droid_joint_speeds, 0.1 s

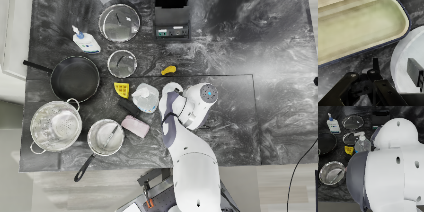R joints -18 29 -16 -115 32 147 5, 533 -334 36, 18 8 -98, 88 42 20, 40. Camera 453 -150 957, 12 -7 -99, -52 -85 0

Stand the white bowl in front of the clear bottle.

[-0.01, 0.00, 0.01, 0.00, 0.00, -0.02, -0.02, 0.58]
